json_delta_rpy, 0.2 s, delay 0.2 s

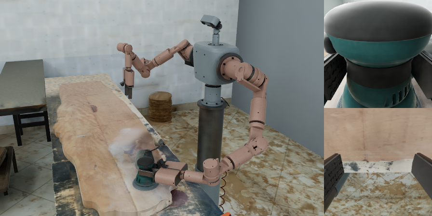R 434 -414 202, 4 0 -100, 1 -100 0, 82. L 576 431 116, 69 -72 -9, -72 -70 0, 65. Camera 949 1673 886, -32 -88 -34, -94 34 0

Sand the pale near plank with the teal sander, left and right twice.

{"left": {"position": {"x": 1.3, "y": 12.4, "z": -0.5}, "rotation": {"roll": 0.1, "pitch": 0.2, "yaw": 1.5}, "grip": 0.29}}
